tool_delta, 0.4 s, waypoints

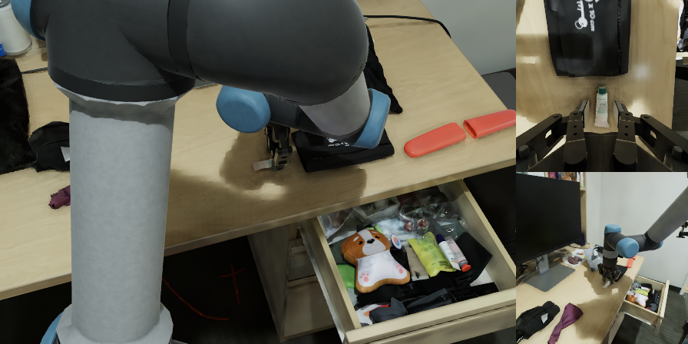R 31 821 709, 0 100 0, 20 0 -98, 36. Camera 851, 0 78 63, 100 0 0

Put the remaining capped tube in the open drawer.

R499501505500500500501
